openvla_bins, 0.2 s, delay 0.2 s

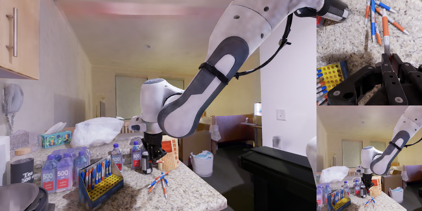R -22 235 517, -2 91 42, 69 31 -66, 11. Camera 417, -2 -100 1

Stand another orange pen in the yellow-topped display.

109 125 131 112 145 146 1
